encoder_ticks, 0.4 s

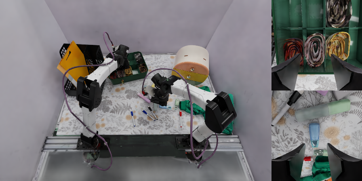R joints 37 93 68 -54 -5 -40, 246 -133 78, 10 16 -98, 97 -22 7, 44. L joints -23 121 108 -42 -25 -30, 499 151 131, 64 18 -74, 25 -97 -1, 62. Camera -129 24 849, 52 2 -86, 0 -100 -2
2471,3108,2818,1432,1997,1595,44,1781,3427,3281,1565,1768,1711,62

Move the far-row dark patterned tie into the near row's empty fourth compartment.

2471,3108,2818,1432,1997,1595,44,1740,3610,3503,1654,1685,1738,62
